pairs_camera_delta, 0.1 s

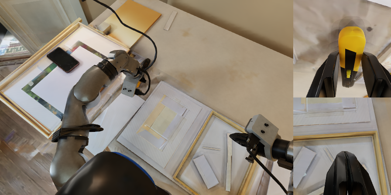R 254 115 466, -51 -6 86, 64 -69 33, 0. L -35 -78 679, 10 13 99, -93 -35 14, 26. Camera 606, 0 -42 -91

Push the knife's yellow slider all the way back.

R: position x=+0 y=+0 z=+0 rotation rx=+0.0 ry=+0.0 rz=+0.1 | L: rotation rx=-0.1 ry=+0.0 rz=+0.0 grip=+18
